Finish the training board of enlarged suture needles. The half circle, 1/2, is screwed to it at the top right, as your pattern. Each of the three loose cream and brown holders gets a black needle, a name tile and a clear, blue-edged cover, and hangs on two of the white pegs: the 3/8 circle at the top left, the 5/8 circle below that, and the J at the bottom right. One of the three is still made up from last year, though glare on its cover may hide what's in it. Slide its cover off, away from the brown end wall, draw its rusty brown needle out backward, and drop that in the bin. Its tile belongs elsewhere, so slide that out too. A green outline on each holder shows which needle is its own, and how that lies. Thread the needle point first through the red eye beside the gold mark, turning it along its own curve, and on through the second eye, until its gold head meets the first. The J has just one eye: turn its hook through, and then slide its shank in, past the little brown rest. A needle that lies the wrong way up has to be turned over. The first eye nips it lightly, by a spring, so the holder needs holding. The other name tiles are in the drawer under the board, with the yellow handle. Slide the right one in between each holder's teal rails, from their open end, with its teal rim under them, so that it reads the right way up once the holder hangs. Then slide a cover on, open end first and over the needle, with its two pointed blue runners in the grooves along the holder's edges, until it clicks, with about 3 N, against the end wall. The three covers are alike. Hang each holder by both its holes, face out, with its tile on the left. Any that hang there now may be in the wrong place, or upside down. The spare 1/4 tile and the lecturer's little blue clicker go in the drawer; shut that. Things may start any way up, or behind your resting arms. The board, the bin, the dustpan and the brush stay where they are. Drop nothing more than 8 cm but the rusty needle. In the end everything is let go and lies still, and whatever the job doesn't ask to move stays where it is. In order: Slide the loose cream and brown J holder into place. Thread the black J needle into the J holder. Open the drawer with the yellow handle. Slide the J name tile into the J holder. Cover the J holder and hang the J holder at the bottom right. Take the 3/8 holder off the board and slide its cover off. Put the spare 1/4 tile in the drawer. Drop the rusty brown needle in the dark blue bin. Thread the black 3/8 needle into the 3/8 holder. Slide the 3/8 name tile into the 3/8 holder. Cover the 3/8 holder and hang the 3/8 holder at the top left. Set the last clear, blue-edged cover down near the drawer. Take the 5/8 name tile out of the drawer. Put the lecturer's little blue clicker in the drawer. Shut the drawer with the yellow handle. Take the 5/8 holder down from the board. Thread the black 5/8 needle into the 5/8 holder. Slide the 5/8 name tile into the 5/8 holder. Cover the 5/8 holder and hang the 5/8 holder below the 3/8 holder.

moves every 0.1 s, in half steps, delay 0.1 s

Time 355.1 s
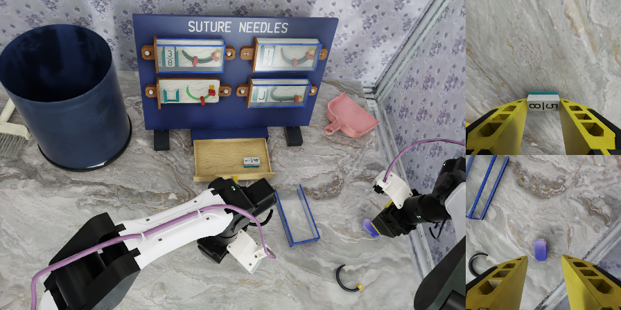C559 R605695330477594525573500568046 L511708313500600502442501419041

L495500496
L497500497
hold
hold
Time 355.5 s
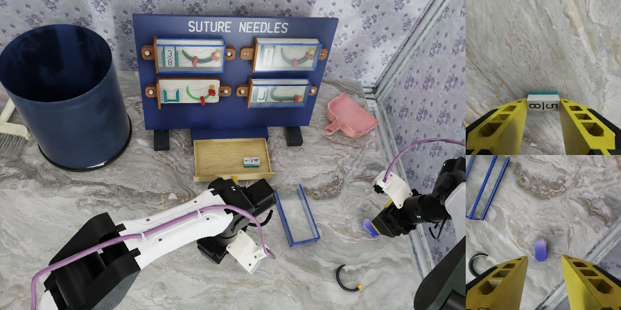C559 R605695330477594525573500568046 L510709313499600502442501419041

R503514499501498498500 L499500497499500502522
R503526499503496499500 L499500497500500500522
R503548493503490499500 L495482496499500502516
R501566487501486498500 L493468495497500503500
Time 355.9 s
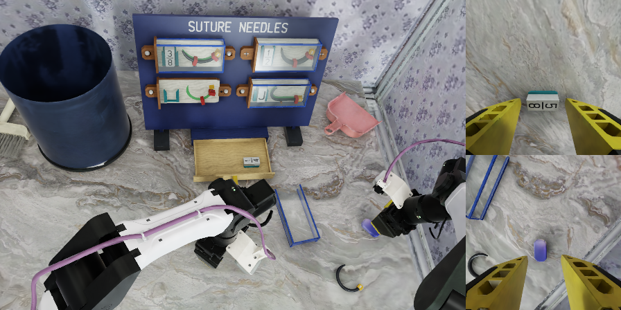C559 R605696330477594525572499569046 L510709313499600501442500419062

R500570489501486498500 L497438497496498498500
R502562496503488497500 L508408501499498493500
R504548502504492495500 L498412499488492477500
R504538502503494497500 L481424494474486465500
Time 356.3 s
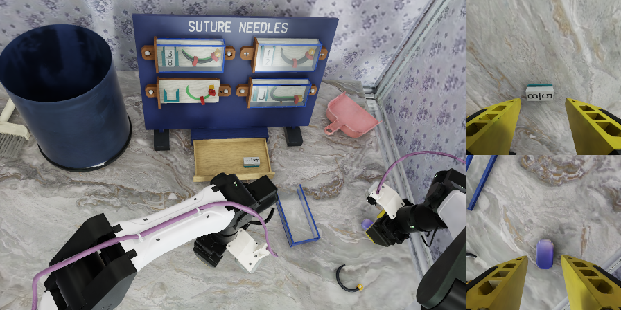C559 R604705328475594522569501573046 L510702312498600499442498419062

R502528501 L455438488458480450491
R502520501 L444440494453474437491
R501516498 L449442498457472423489
R499516497 L467444501464472411494
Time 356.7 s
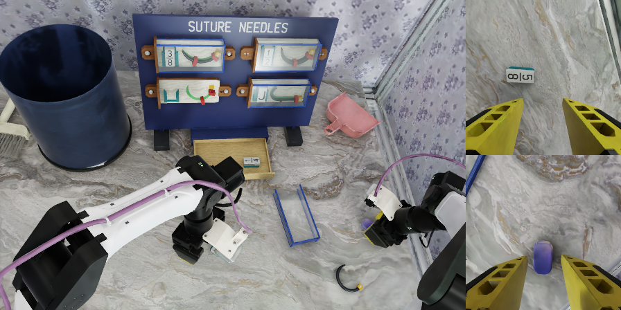C559 R605707328475594523568500573046 L497701310511597478452485413052

R499516497 L473444502472474401500
R499516497 L475442509482472394500
R498512495 L472440514493470395500
R499508497 L472438521501470394500
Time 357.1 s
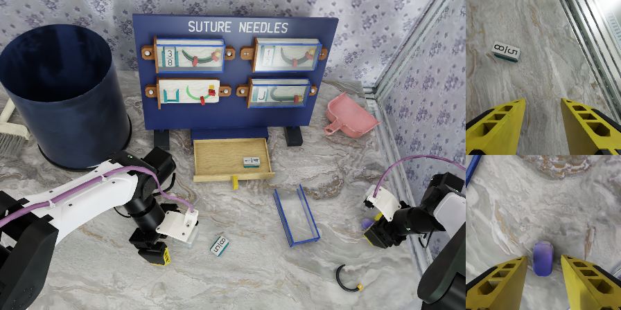C559 R605708328475594523568500574046 L482701306552577464468479408048

L479438524513472403500
L481438524518474412500
L487440525523480425500
L488440528526482435500
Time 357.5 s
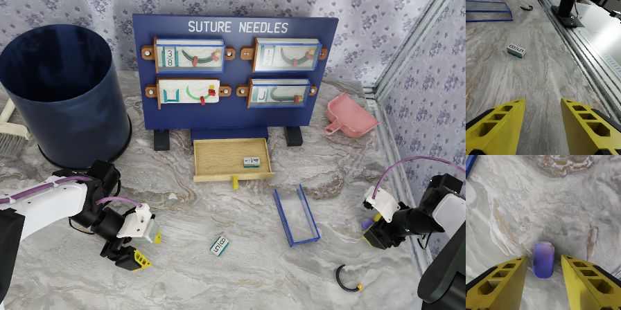C559 R605709328475594523567499574046 L475700305578556471477482404048

L494444525526486448500
L495450522524490458500
L501450522525494467500
L505452524522496473500
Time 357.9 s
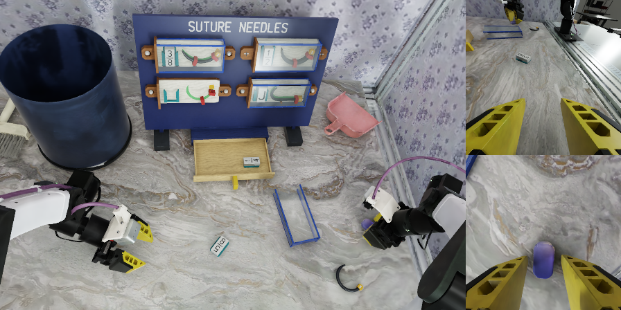C559 R605709328475594523567499574046 L472699305588542479482488402048

L506456522520496478500
L505458519517496481500
L503460519516496483500
L504460517516496483500
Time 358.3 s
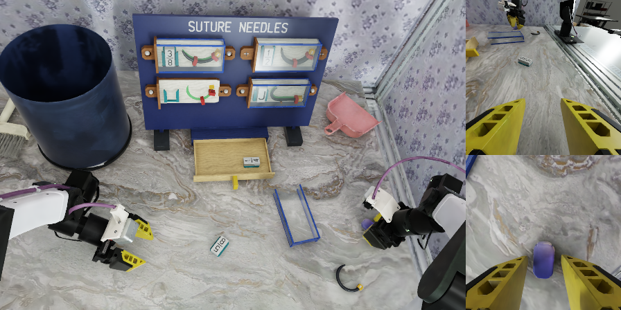C559 R605709328475594523567499574046 L472698306589540480482491402048

L505464515515498485500
L504476510509498489500
L502488505505500493500
L499496502
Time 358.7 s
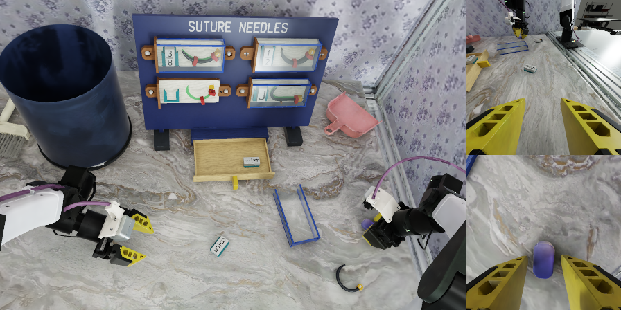C559 R605709328475594523567499574046 L473694308592536483483498402048

hold
hold
hold
R500498500500500500463
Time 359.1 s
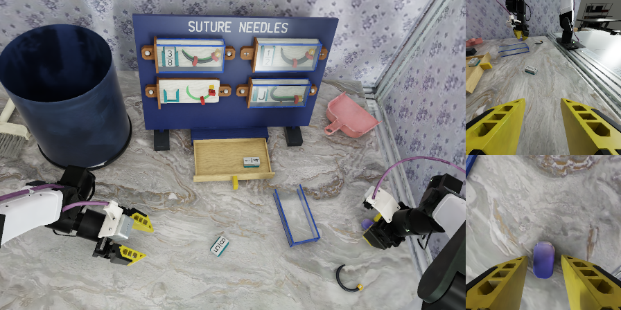C559 R605709328475594523567499574046 L473693308592535484483500402048

R500498500500500500463
R500498500500500500481
R500498500500500500485
R500498500500500500485
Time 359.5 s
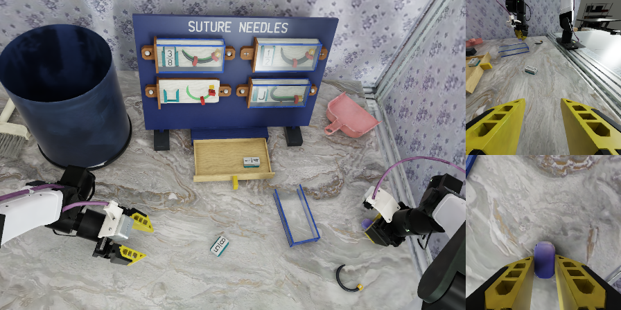C559 R605709328475594523567499574025 L473693308592535484482500402048

R500498500500500500485
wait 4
R498480495497500501490
R493460491497500503490
R490426493497498501490
R488394502500496496490
R462386523499500491490
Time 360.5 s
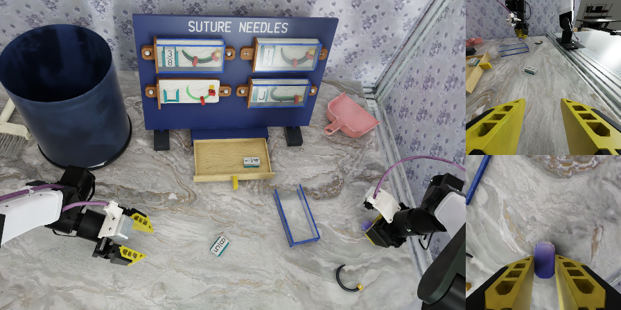C559 R604703327474594521567503574025 L473693308592535483482499402048

R433398530496506490490
R396426534489514491490
R388442533485524489490
R395450538487534486490
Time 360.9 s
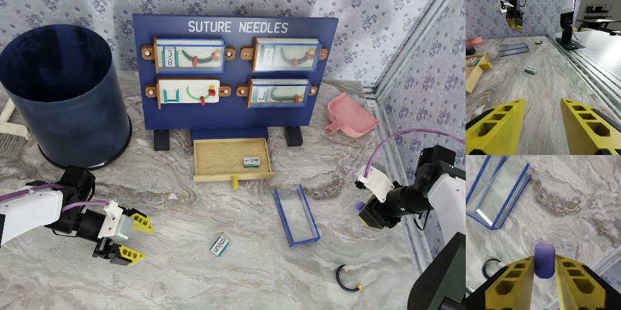C559 R592692333475595520566502575025 L473693308592535483482499402048

R401450545490540483490
R402454547494546482490
R401462549498548484490
R400476551499550487490
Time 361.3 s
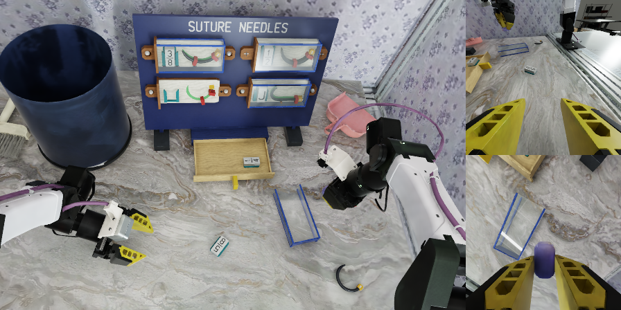C559 R571686339481597517573502568025 L473693308592535483482499402048

R401488554499550487490
R400498557503552488490
R399502559507552490490
R397504563510552491490
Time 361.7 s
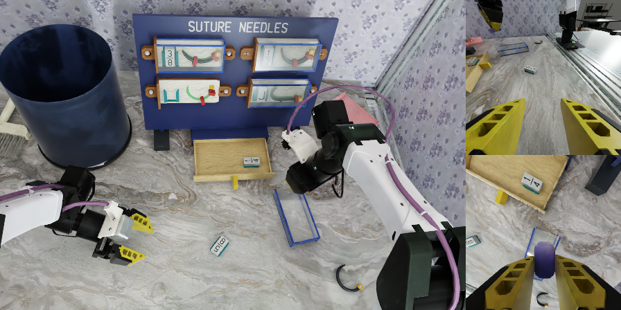C559 R552685346487598517584502555025 L473693308592535483482499402048

R396504571516550494490
R393510574519550495490
R390514575522550499490
R396518575525548502490
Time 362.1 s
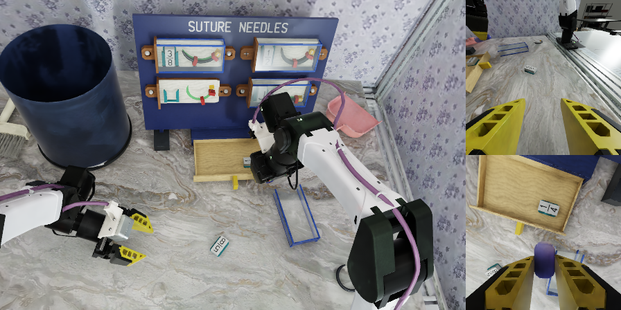C559 R533689351492598518592500539025 L473693308592535483482499402048

R403520576527546503490
R420518570526540505490
R431514566526536505490
R449506554524530504490
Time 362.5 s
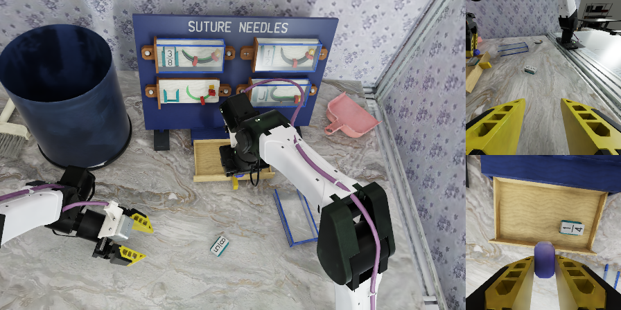C559 R518695357494597523597501523025 L473693308592535483482499402048

R460498548523526503490
R473492543522518500490
R481488540520514500490
R486488538519510497490
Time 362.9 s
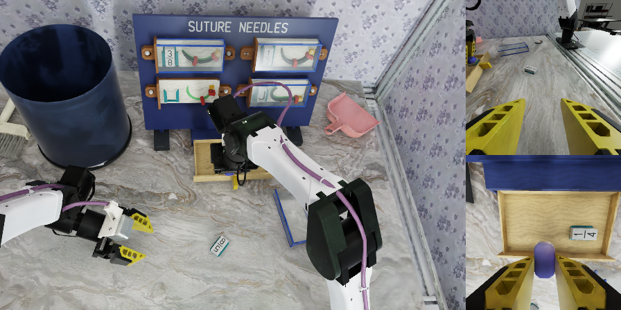C559 R514697359494596526599502514025 L473693308592535483482499402048

R487488536519506497490
R488490534519506497490
R489490532517504496490
R488492528514504497490
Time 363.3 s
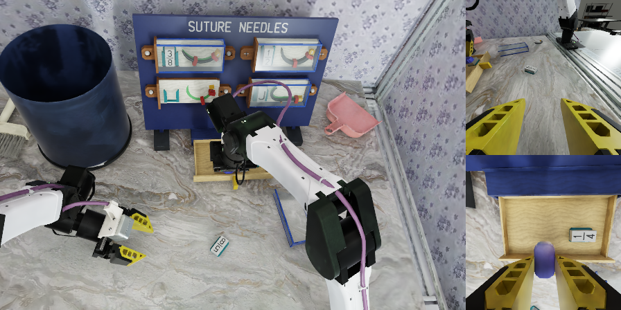C559 R513696361495596528599502512025 L473693308592535483482499402048

R494494519512502498490
R500496511507502499490
R502498505
hold
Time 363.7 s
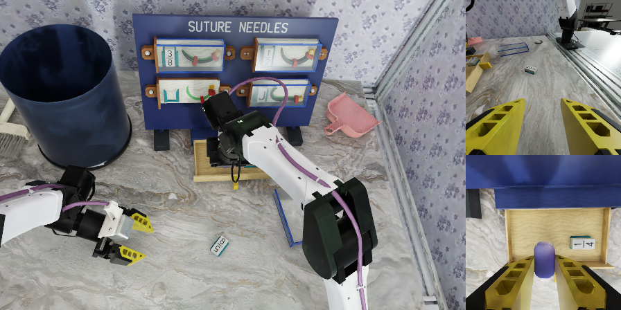C559 R512695364496594534599500511025 L473693308592535483482499402048

R502502496
R502502496
R502502496
R502502496
R502502496
R502502496
R502502496
R502502496
R502502496
R502502496
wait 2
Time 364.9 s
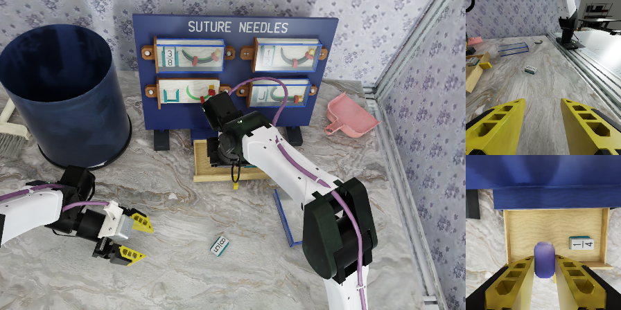C559 R512696364497594534599500511025 L473693308592535483482499402048

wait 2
R497510507
R494522515
R493534521501500503490
R491546527
R494546525
R494546519
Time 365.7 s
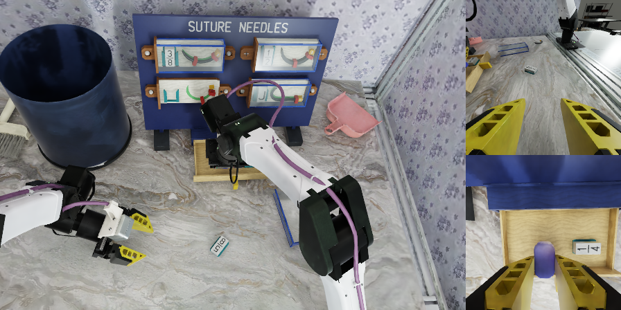C559 R511700365497594534599500511025 L473693308592535483482499402048

R495540511
R497538507
R499530506
R499522508
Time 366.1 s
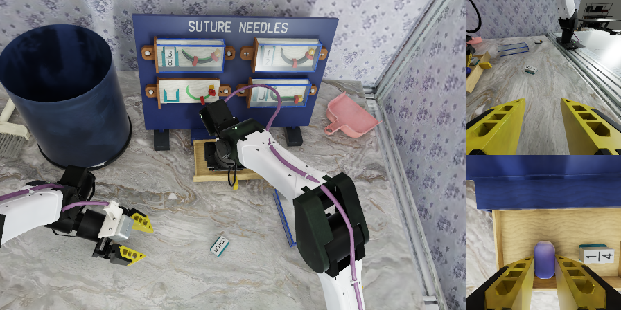C559 R511704366496594535599500511025 L473693308592535483482499402048

R498518506
R498516506
R500516504
R500516504
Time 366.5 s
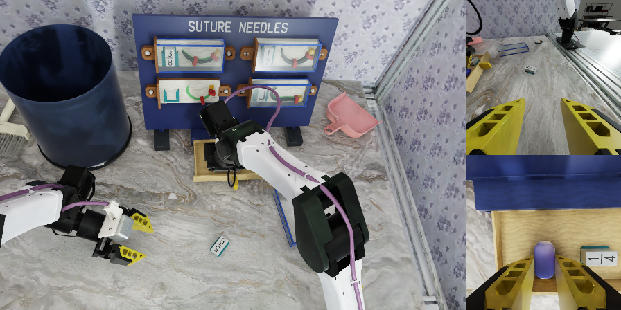C559 R511704367496593535599500511025 L473693308592535483482499402048

R499516502
R499510502
hold
hold
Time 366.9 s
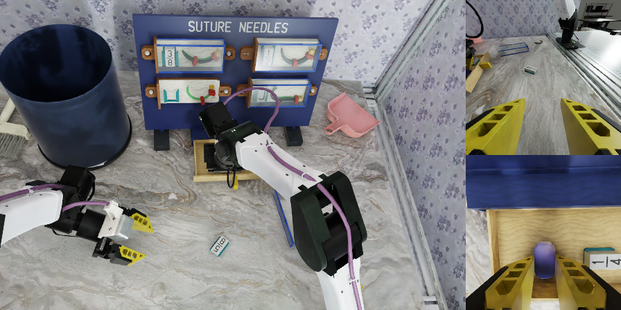C559 R511706367496594535599500511025 L473693308592535483482499402048

R501502503498498499514
R501502503498498499512
R501500503498498499510
hold
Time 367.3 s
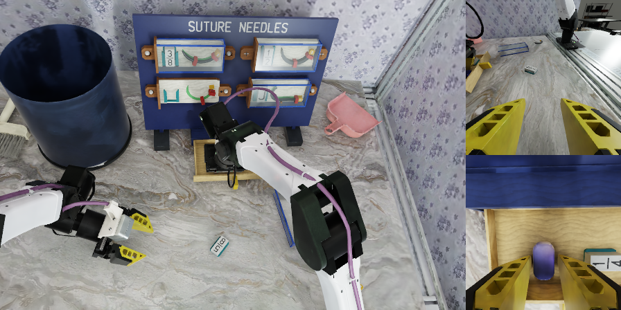C559 R511707367496594534599500511036 L473693308592535483482499402048

hold
hold
R503486493
R505474487
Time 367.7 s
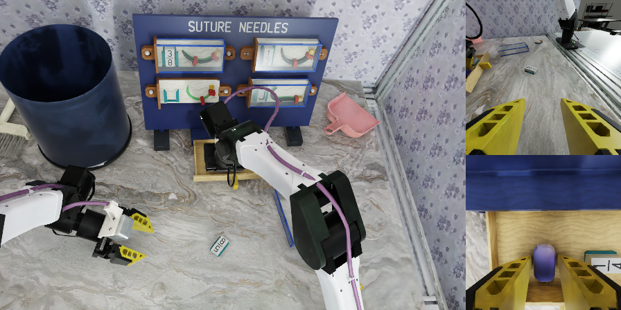C559 R511707367496594534599500512036 L473693308592535483482499402048

R506454481
R506434476498500499500
R505418474
R501404477
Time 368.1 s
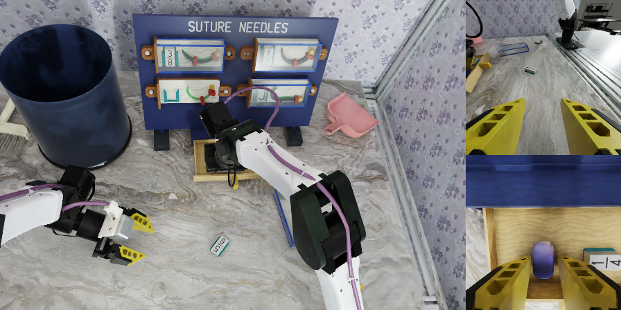C559 R511706366497595532599499512036 L473693308592535483482499402048

R499402482506502502500
R499404487508502506500
R500420489508502506500
R498434488507502505500
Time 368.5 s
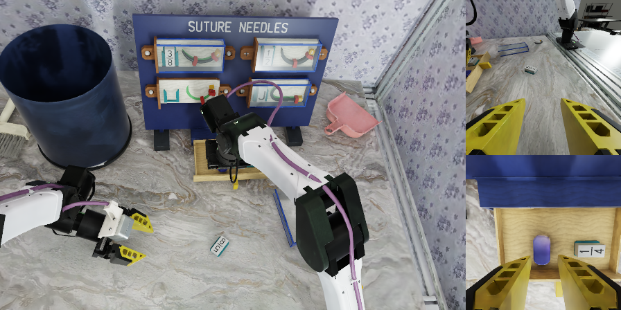C559 R512701365497595531599499512036 L473693308592535483482499402048

R498442490507502505500
R497444492507502505500
R496442494508502506500
R496444494508502506500
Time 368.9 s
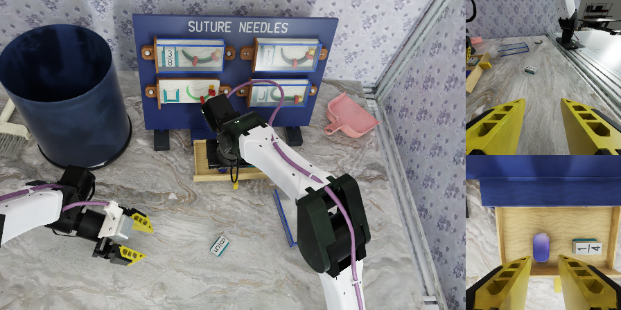C559 R512700365498595531599499512036 L473693308592535483482499402048

R495446496508502506500
R495460496507502505500
R495482496
R495502496
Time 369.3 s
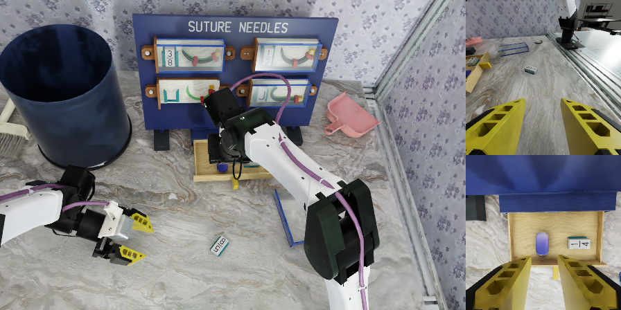C559 R512692365495594535599501511036 L473693308592535483482499402048

R497510497
R499510497
R500508500
R502508501
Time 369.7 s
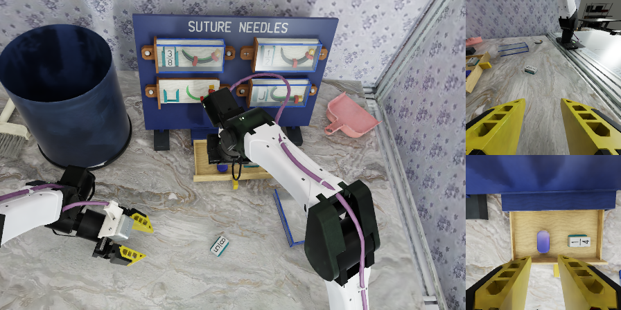C559 R512692364495594534599501511036 L473693308592535483482499402048

R502508501
R502508501
R502508501
R502508501
R502508501
R502508501
R502508501
R502508501
R500508500
R500508500
R500508500
R500492496509498499490
R499476493518498499490
R497454481532498501478
R488410482550498504483
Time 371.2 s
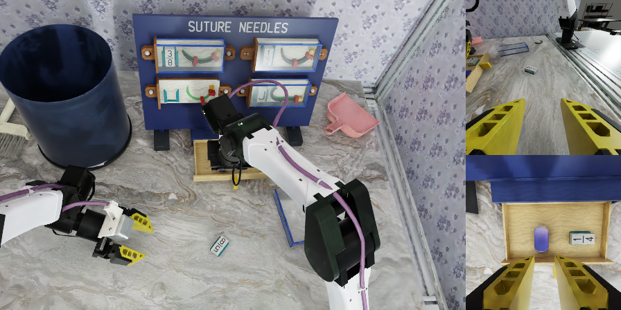C559 R513697361497595532599499511023 L473693308592535483482499402048

R484398487563500509488
R482406497568502514500
R486448498565506517493
R487480499562510518500
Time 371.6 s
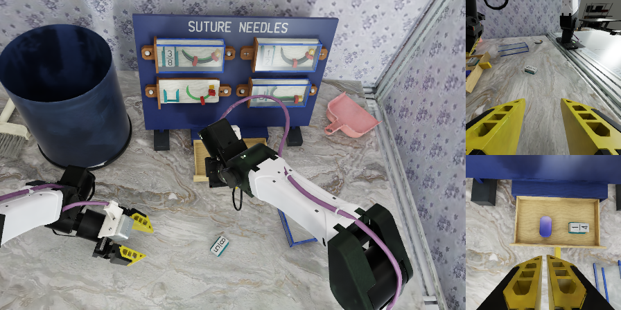C559 R512691352495587550599497515002 L473693308592535483482499402048

R487506499559510519500
R483512504558510522500
R481510524550510521500
R479506545541510522500
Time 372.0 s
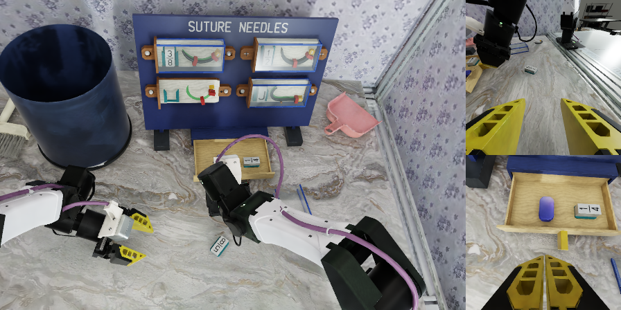C559 R513703345494578562599496515000 L473693308592535483482499402048

R478496573532510518500
R484508578521508511500
R491498587515506506500
R489476604515506506500
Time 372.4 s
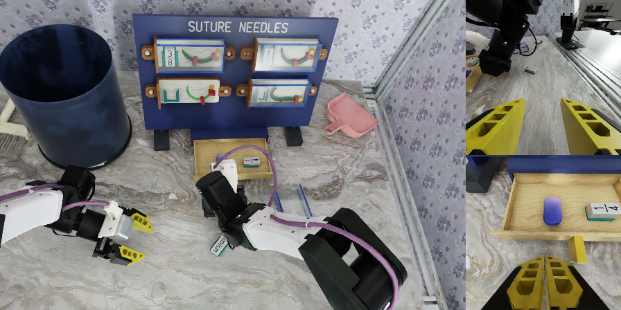C559 R510708350491571569599500513000 L473693308592535483482499402048

R491476603511502505500
R486476599509500504500
R488476595508498501500
R487476592508498501500
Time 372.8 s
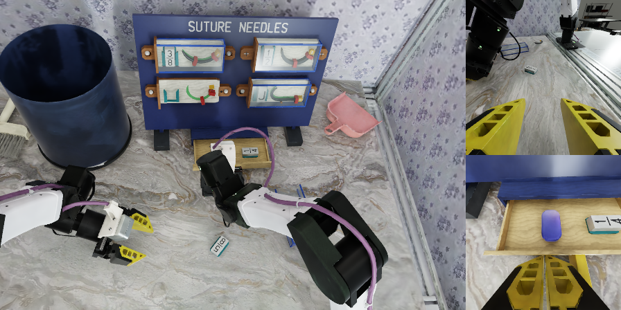C559 R508709364492570571599500511000 L473693308592535483482499402048

R489474578508498501500
R491474563508496501500
R493476543507496503500
R493476532509498504500
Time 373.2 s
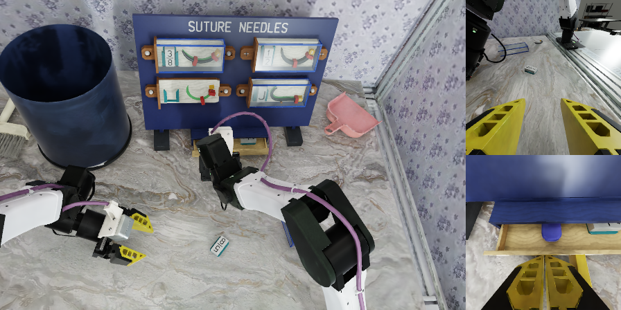C559 R507708373493570571599499511000 L473693308592535483482499402048

R495476528509498504500
R495476526509498504500
R495476526509498504500
R494476525508500506500
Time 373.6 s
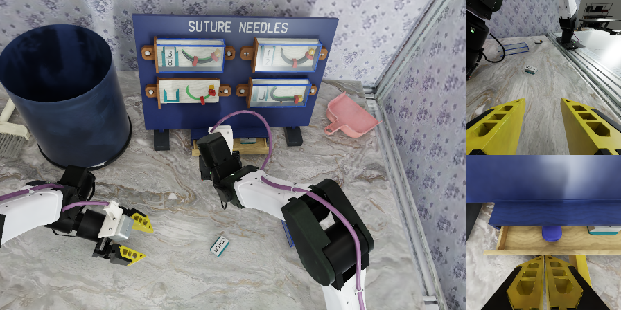C559 R507708373492570571599499512000 L473693308592535483482499402048

R494476525508500506500
R495478522508500506500
R496482514507500503500
R498488510506500502500
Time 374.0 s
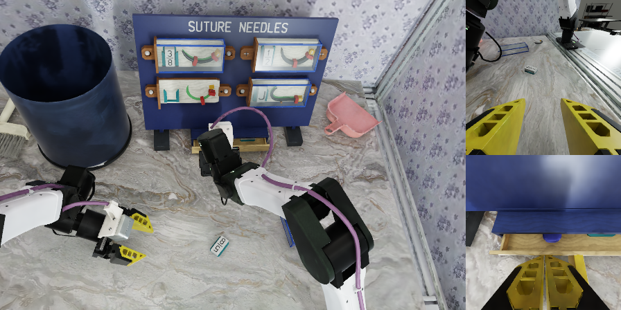C559 R507707375491569572599500512000 L473693308592535483482499402048

R497490507
R498492506
R498492506
R498494504
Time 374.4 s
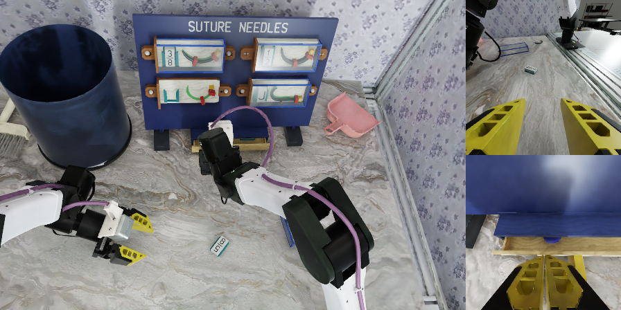C559 R507706376490567573599501512000 L473693308592535483482499402048

hold
hold
hold
R502502505
R501502509
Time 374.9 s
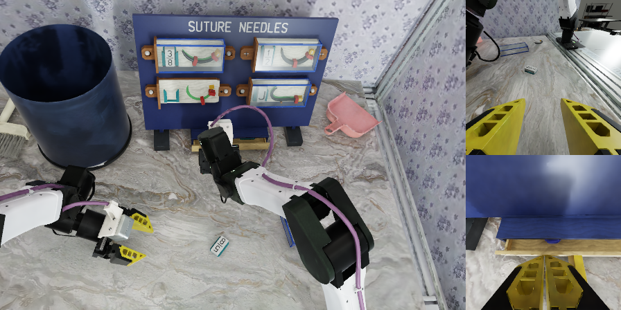C559 R506705377490567574599501512000 L473693308592535483482499402048

R500502515
R502506516
R503508514
R503510512
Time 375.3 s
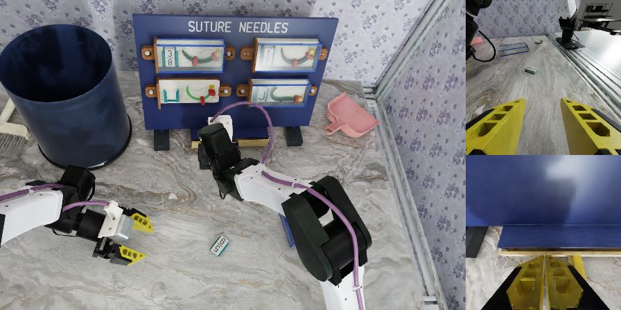C559 R506704380490565575599502512000 L473693308592535483482499402048

R502512512494500498500
R500500500500500500500
R500500500500500500500
R501500498
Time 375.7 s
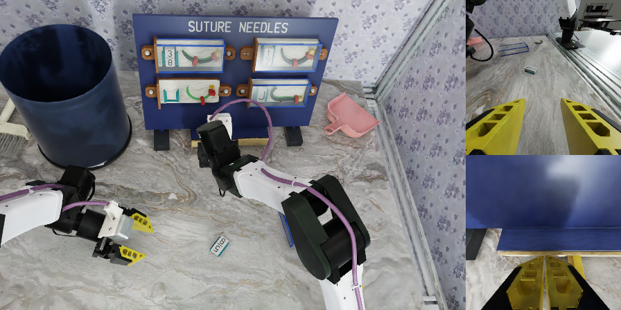C559 R506704380491566574599501512000 L473693308592535483482499402048

R502500496
R502498494
R503498493
R503498493
R504498491
R503498488
R504496486
R504496484
R505496483
R505494483
R505494483
